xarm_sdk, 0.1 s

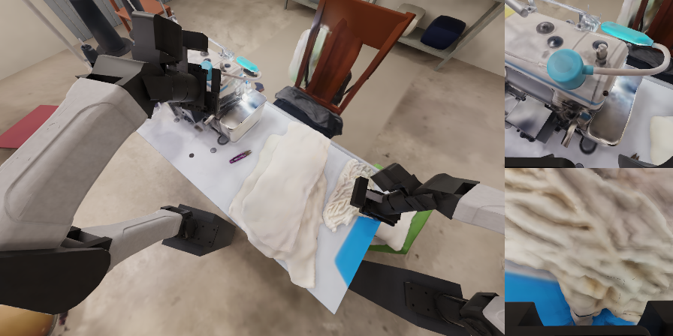R 216 -226 16, 2 -3 -100, 98 -18 3, 34. L 338 406 232, 75 2 -66, 3 -100 0, 74. Camera 33 181 586, 38 10 -92, 26 -96 0
right.set_servo_cartesian([215.8, -226.2, 15.8, 178.4, 1.3, 79.8])
right.set_gripper_position(386)
left.set_servo_cartesian([337.7, 406.0, 231.5, -179.7, -48.5, 1.3])
left.set_gripper_position(850)

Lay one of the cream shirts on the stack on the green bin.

right.set_servo_cartesian([215.2, -232.8, 41.9, 180.2, -0.2, 77.9])
right.set_gripper_position(0)
left.set_servo_cartesian([337.6, 406.0, 231.4, -179.7, -48.4, 1.2])
